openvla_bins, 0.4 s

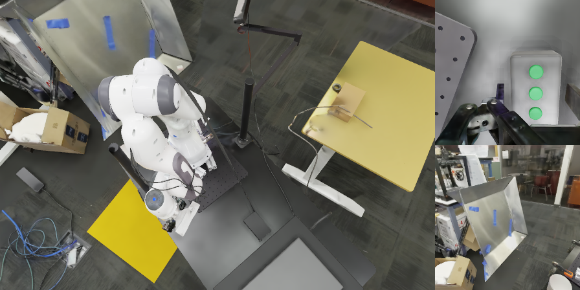R -172 330 1247, 13 42 90, -46 83 -33, 70. Camera 1280, -1 -46 -89

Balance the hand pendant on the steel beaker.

128 128 128 128 128 128 76
